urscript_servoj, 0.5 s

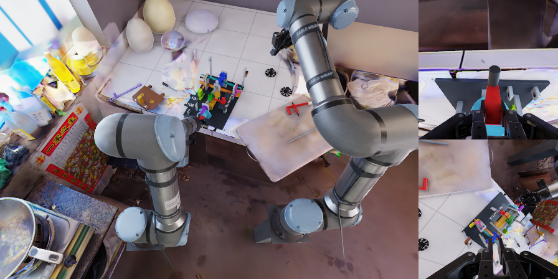R joints -84 -107 -63 -98 114 -194, 620 -270 407, -1 41 -91, -34 86 39, 12. L joints -96 -114 -137 25 76 195, 525 53 67, 63 -31 -71, 45 89 1, 25. Camera -122 18 1068, 47 0 -89, -4 -100 -2
servoj([-1.4673, -1.8735, -1.0961, -1.7051, 1.9935, -3.3809]) # right
rq_move(220) # right
servoj([-1.6812, -1.9980, -2.3921, 0.4282, 1.3327, 3.3966]) # left
rq_move(182) # left

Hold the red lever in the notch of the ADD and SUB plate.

rq_move(218) # right
servoj([-1.6733, -1.9206, -2.4310, 0.3900, 1.3335, 3.3953]) # left
rq_move(139) # left
